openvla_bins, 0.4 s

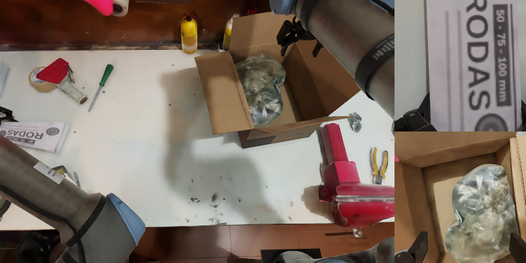R 295 -225 746, -2 50 87, -100 -3 -1, 88. L -697 11 973, 48 43 76, -10 89 -44, 84. Camera 908, 2 -44 -90

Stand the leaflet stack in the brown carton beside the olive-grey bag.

128 128 128 128 128 128 255 131 116 106 128 137 123 130
